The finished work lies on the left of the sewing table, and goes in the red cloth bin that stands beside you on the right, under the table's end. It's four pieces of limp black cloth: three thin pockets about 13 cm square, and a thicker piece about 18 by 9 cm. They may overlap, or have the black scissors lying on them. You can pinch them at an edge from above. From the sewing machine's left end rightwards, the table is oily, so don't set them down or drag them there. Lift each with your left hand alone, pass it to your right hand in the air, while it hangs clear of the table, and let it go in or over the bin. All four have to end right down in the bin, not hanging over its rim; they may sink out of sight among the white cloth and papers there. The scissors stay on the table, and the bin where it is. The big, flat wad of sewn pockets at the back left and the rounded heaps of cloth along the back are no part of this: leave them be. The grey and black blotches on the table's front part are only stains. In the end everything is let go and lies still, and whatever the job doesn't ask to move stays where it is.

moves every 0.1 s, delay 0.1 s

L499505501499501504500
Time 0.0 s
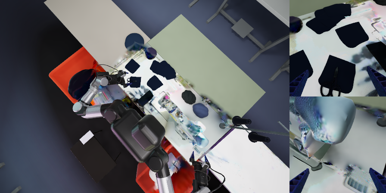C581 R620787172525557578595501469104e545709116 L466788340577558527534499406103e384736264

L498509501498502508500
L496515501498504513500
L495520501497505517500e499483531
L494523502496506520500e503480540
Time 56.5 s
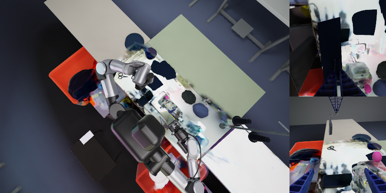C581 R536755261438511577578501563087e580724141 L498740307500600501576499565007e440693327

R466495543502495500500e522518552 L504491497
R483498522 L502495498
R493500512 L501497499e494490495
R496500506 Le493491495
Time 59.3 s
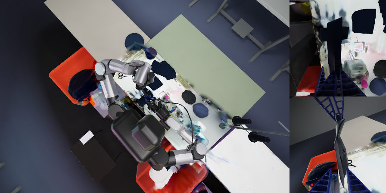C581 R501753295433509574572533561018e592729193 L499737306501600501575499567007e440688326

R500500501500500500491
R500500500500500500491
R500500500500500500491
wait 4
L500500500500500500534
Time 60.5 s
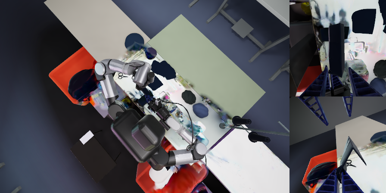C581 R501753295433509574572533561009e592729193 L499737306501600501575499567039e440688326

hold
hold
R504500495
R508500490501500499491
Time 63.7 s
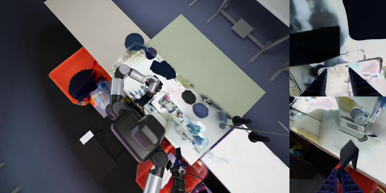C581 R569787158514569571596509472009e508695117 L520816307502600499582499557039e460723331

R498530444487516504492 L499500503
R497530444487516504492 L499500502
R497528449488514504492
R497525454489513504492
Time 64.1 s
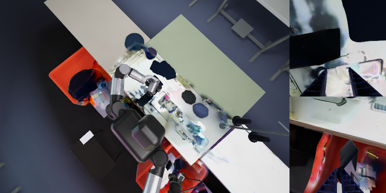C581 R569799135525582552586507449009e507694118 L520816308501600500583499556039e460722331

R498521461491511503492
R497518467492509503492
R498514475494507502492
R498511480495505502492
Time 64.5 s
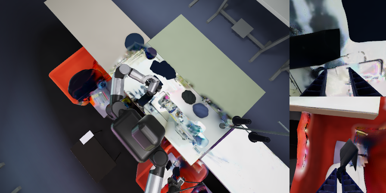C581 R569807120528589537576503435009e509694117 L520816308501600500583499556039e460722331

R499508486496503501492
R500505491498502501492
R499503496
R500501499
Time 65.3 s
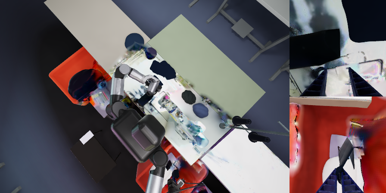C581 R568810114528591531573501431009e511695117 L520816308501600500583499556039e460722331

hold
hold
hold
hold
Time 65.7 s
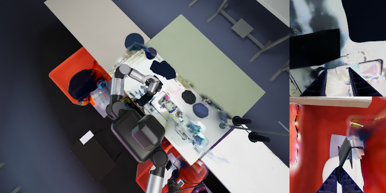C581 R568810114528591531573501432009e511695117 L520816308501600500583499556039e460722331

hold
hold
hold
hold
R500500500500500500540 L500513500
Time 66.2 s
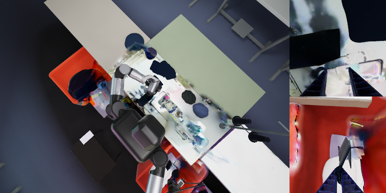C581 R568810114528591531573501432009e511695117 L520816308501600500583499556039e460722331

R500500500500500500540 L500526501
R500500500500500500540 L498532499
R500500500500500500540 L499531500
R500500500500500500536 L499525499
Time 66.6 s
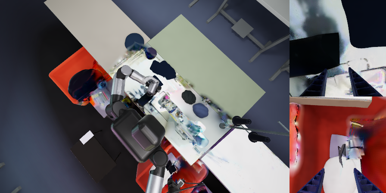C581 R568810114528591531573501432051e511695117 L520824309502600501583498556039e461726331

R500500500500500500521 L498519499
R500500500500500500507 L499512499
L499508499e498510498
L499504499e498508499
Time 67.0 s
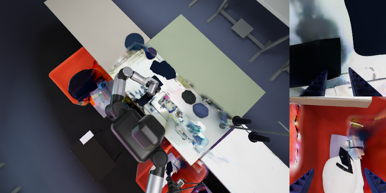C581 R568810114528591531573501432087e511695117 L520832309501600501583499556039e463731329

L499502498
L499501498
L499501498
hold
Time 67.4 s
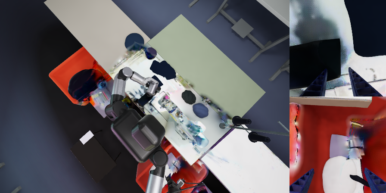C581 R568810114528591531573501432087e511695117 L520832309501600501583499556039e462732329

hold
hold
hold
L500500499500500500461
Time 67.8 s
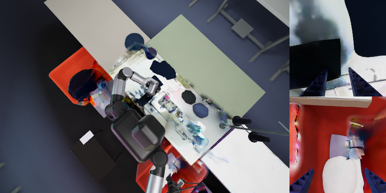C581 R568810114528591531573501432087e511695117 L520833309501600501583499556039e462733329

L500500499500500500461
L500500500500500500476
L499501500500500500492
L500500500500500500492
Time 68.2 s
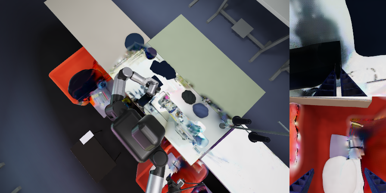C581 R568810114528591531573501432087e511695117 L520833309501600501583499556009e462733329

L500500500500500500492
hold
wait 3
R500495510502497499500 L499495500
R500489520504494498500 L498489500
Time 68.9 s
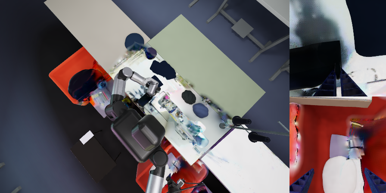C581 R568810115528591532573501432087e511695117 L520833309501600500583499556009e462732329

R501482534508491497500 L497481501
R501477543510488497500 L496475500
R502472551512485497500 L495469499
R502469557513484496500 L494465499
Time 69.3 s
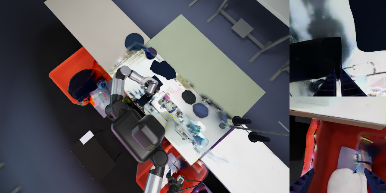C581 R568802130525585547583506445087e508694118 L517825308500600500582500557009e459728331

R502468558514484495500 L495463499501499499492
R501468558514484496500 L494464499e487486502
R502468558513484496500 L494464499e486487502
R502468559513483495500 L493464498
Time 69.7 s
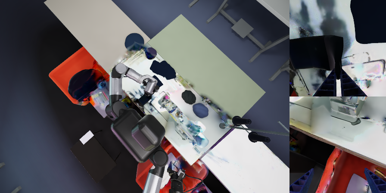C581 R569789154516572567594510467087e507694118 L514810307501600501582499557009e454720332

R501469560514482495500 L494464499
R500469559514483496500 L495463500
R498469559514483497500 L495463500500499499492
R495470560514482497500 L495463499
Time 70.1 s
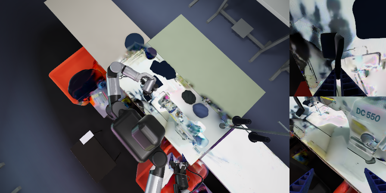C581 R569776178501557582599508493087e513697116 L510796306500600500582500558009e449713332

R491472560513482497500 L494462500501499499492
R488474560513483498500 L495460500e491487498
R484477560512483500500 L495456500501498499492e492487497
R480479560512482501500 L494453499
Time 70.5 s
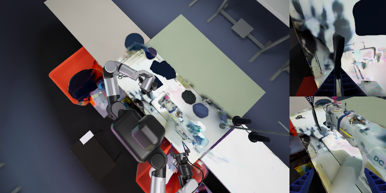C581 R565765203481540589598504519087e527703114 L507779306500600500580500559009e445706331

R475482558511482501500 L495447499501497499492
R471485557510483502500 L495443499501496499492
R467488556509483503500 L497446501501497498492
R465490554508483504500 L498450501501497498492
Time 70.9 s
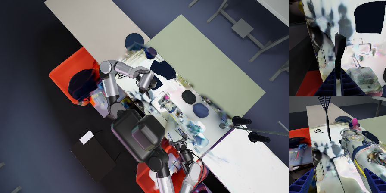C581 R555758228458526587590502543087e549708118 L503758304500600500578500563009e443698329

R464491553508485504500 L498458500501497499492
R464493553507486503500 L499464500501497498492
R463495555505488503500e544548543 L499473500e498484494
R458494566505487503500e542568553 L500479500500499499492e497484493
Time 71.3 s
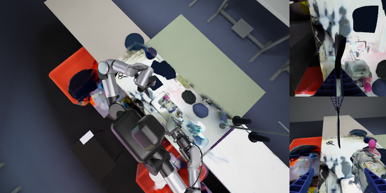C581 R543755246442515580581501558087e573711132 L502742304500600501575499566009e443692328

R454493571505489502500e542564563 L500486501
R451493571504490501500e540551571 L500490501
R456493558503493500500e531533564 L500494500
R469495540502496500500e519516548 L501497500
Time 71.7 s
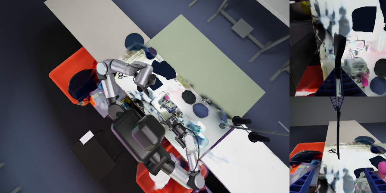C581 R531754268435510576576501565087e583729148 L501737304500600501575499566009e443688326

R484498521 Le495491495
R492500512 Le494490494
R496499505 L500498502
hold
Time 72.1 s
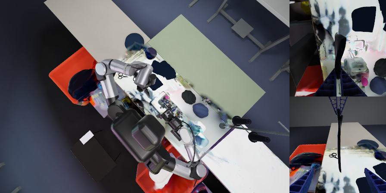C581 R524753277434509574574500567087e588733160 L501737304501600501575499566009e442686325

hold
hold
hold
R491500509500500501500
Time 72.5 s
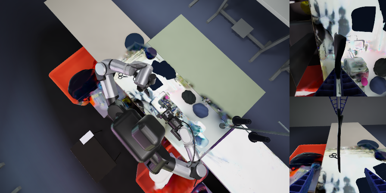C581 R524753277433509574574500567087e589733162 L501737304501600501575499566009e441686325

R482500517499500502500
R469500527497500503500
R461500536496500504500
R463500531498498502500
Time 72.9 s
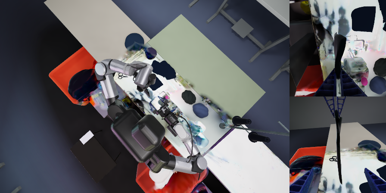C581 R515753287434509575575506565087e591732174 L501736304501600501575499566009e441686325

R473502526
R483501519
R488501513499500501500
R495501506
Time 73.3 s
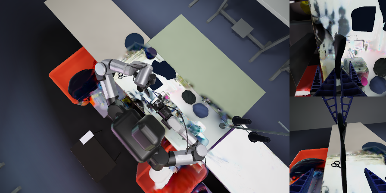C581 R505753297433509574574508566087e592730191 L501736304501600501575499566009e441686325

R498501501
hold
hold
hold
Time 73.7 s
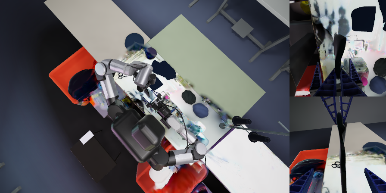C581 R504753298433509574574508566087e592729193 L501736304501600501575499566009e441686325

R500500500500500500460
R500500500500500500460
R500500500500500500460
R500500500500500500460
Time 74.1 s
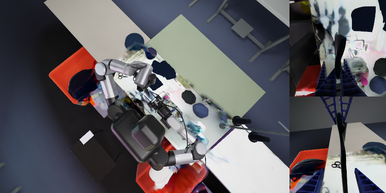C581 R504753298433509574574509566048e592729193 L501736304501600501575499566009e441686325

R500500500500500500460
R500500500500500500474
R500500500500500500492
R500500500500500500492
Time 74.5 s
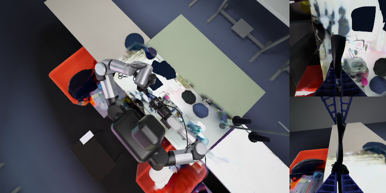C581 R504753298433509574574509566009e592729193 L501736304501600501575499566009e441686325

R500500500500500500492
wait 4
L500500500500499500532
L500500500500499500532
L500501500500500500523
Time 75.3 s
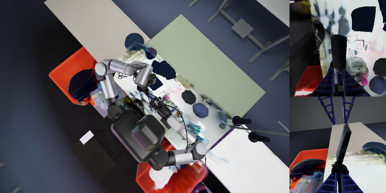C581 R504753298433509574574509566009e592729193 L501736304501600501575499567026e441686325

L500501500500500500505
hold
hold
hold
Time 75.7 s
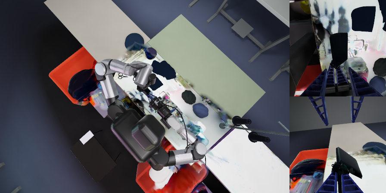C581 R504753298433509574574509566009e592730193 L501736304501600501575499567039e441686325

R504500495
R507500490
R512500483501500499492
R515499478
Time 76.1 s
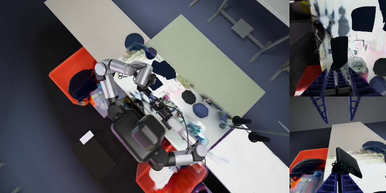C581 R507753295433509574574509566009e592730188 L501737304501600501575499567039e441686325

R521500471501500498492
R525499466 Le497494497
R530500460501500498492 L502509502e498497498
R534500456 L504518504501500501500
